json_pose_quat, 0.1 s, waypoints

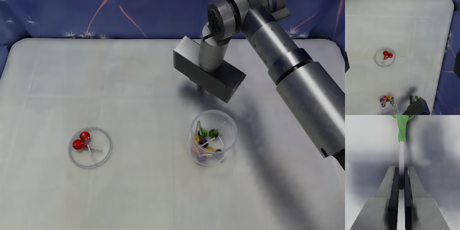R 636 -77 33, 21 -6 -98, -61 -79 -9, 3. L 456 384 415, 28 -2 -96, 96 0 28, 80. Camera 279 29 601, 45 -4 -89, -3 -100 3
{"right": {"position": [0.636, -0.077, 0.033], "rotation": [0.008, -0.939, 0.327, -0.109], "gripper": 0.003}, "left": {"position": [0.456, 0.384, 0.415], "rotation": [0.107, 0.699, 0.701, 0.094], "gripper": 0.080}}

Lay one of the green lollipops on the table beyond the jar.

{"right": {"position": [0.634, -0.075, 0.029], "rotation": [0.007, -0.938, 0.330, -0.105], "gripper": 0.004}, "left": {"position": [0.454, 0.385, 0.414], "rotation": [0.106, 0.700, 0.700, 0.094]}}
